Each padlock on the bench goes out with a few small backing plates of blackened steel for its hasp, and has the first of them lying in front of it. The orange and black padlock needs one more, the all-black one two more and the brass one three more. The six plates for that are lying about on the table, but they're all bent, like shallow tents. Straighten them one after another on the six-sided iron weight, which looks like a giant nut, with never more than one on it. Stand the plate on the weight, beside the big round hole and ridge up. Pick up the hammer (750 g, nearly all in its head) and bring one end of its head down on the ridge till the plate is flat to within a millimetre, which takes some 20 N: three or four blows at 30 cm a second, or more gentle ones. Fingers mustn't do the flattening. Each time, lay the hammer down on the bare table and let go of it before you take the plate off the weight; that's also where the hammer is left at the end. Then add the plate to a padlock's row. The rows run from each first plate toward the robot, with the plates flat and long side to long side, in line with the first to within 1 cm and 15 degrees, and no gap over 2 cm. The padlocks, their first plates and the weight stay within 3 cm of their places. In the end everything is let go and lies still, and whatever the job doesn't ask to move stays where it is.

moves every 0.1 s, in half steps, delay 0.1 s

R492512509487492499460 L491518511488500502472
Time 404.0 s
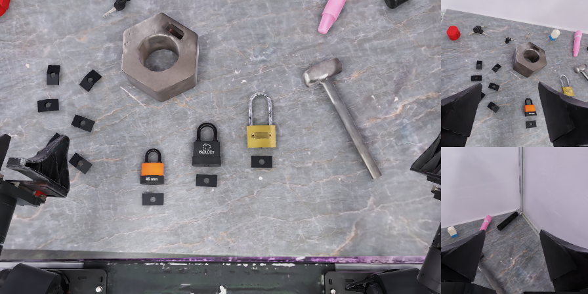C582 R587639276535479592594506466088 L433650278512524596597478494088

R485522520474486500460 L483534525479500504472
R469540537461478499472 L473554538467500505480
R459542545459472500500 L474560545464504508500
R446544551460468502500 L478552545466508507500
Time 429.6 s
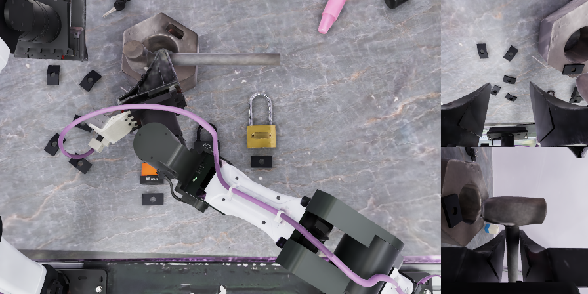C582 R474676318466518592492402516021 L433679320502594533600500494059

R578510505456510512490
R602498507448512515490
R621482508448516519490
R627484504447520521490
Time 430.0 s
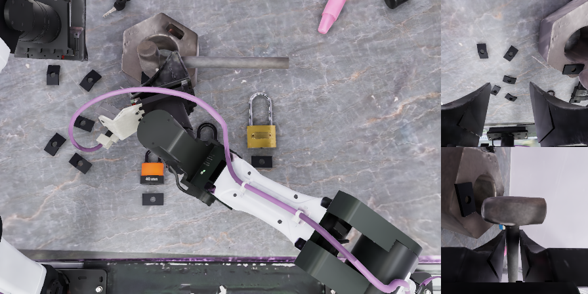C582 R480680319467534588496406535021 L433679320502594533600500494059

R624504495445518518490
R619530486438514513490
R613546481435510509490
R611544480434510511490
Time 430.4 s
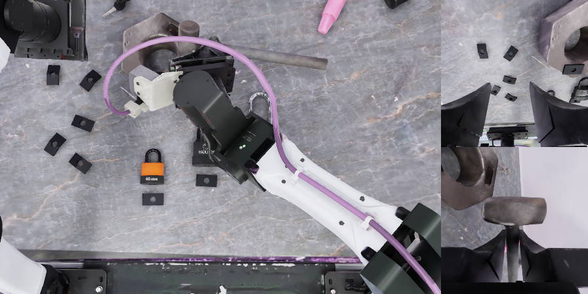C582 R497678322471549582511417554021 L433679320502594533600500494059

R608532481438512513490 L514502497
R603514483441512516490 L528504495
R596502485446512520490 L553506492
R591500480446510520490 L574510490
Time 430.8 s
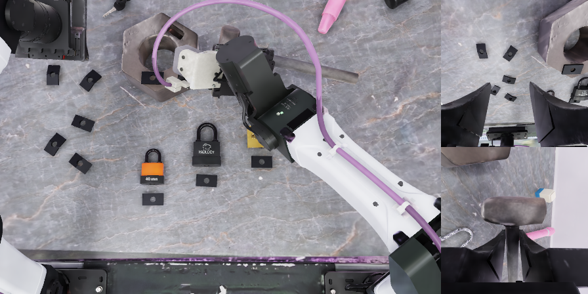C582 R513687323474571566520437575021 L434679320502594533600500494059

R589510475443510521490 L585514489
R587524470439508520490 L585516489
R582542466437508519490 L580520491500492500500
R578564461431506518490 L579522493500490500500
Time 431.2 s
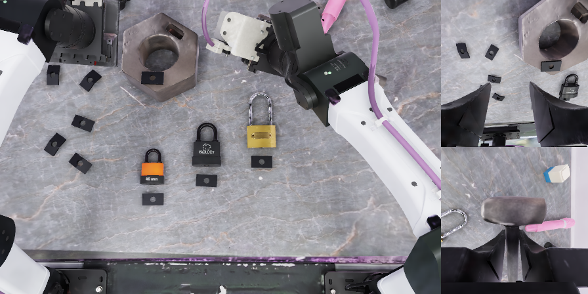C582 R528685327471579554533455583021 L447680317504594533600499491059

R570592454425504518490 L580520495500490500500
R565612445419504517490 L581518498502490501500
R556616435418502519490 L580516502504492500500
R543606429421502521490 L573514503506492501500
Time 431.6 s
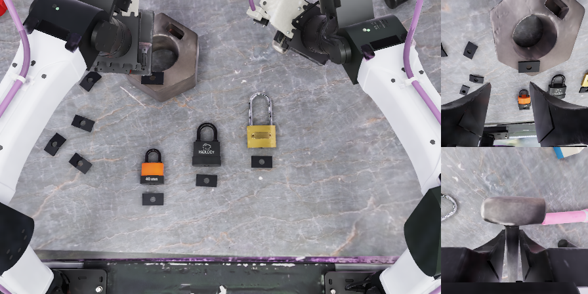C582 R540693331468586539543476587021 L460684315503595531600500492059

R525580426433498519490 L552510505506492501500
R511564424447494516490 L532518512507490499500
R501552422459492515490 L516524513507492499500
R498548423463490515490 L511528516507492499500
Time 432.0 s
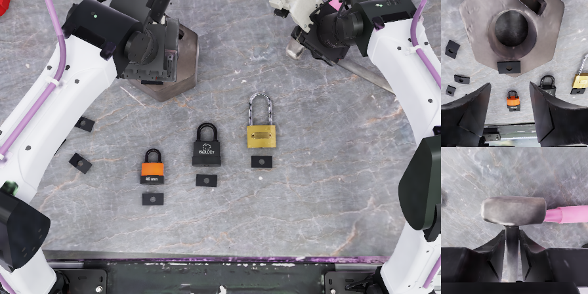C582 R547704331467591526548493588021 L468687313502595531600500493059

R498552423466490514490 L505536509504494500500
R505560424464492513490 L504536506
R505562422463492510490 L504530506
R503566416461492509490 L503526508
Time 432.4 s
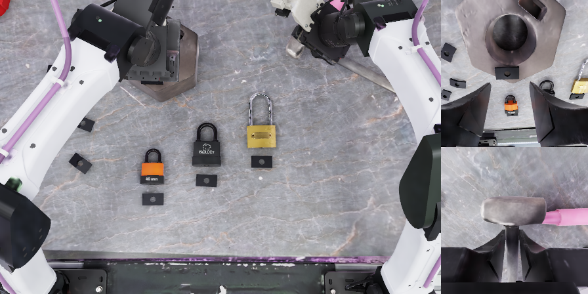C582 R547705332465590527547492588021 L469690314503595532600499495059

R502566414461492509490 L501526507
R500566413461492509490 L500530504
R500566413461492509490 L501532503
R500560415462494512490 L500524504
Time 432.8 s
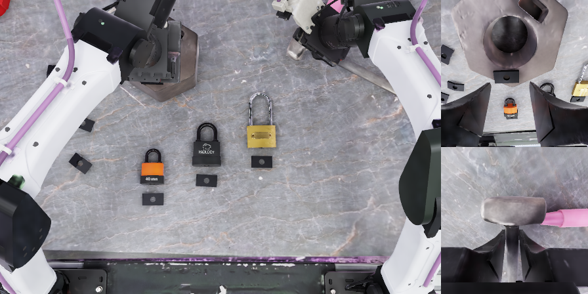C582 R548708332465590526546493588021 L469692314503595532600499495059

R500556415462494512490 L500518504
R499550412462494512490 L500514504
R498546414463492510490 L501514503
R496546413461492509490 L499514502
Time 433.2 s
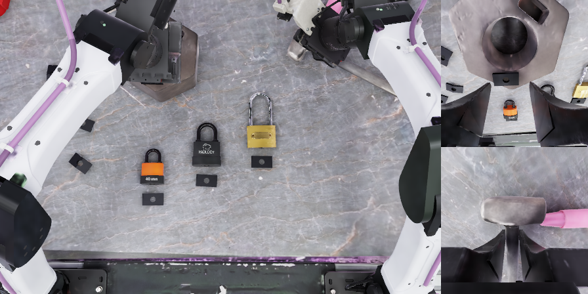C582 R548709333465590526547492588021 L469693315503594533600499495059

R497546411460492511490 L499512502
R495542415463494510490 L499508502
R496532422466494509490
R495518437472496505490
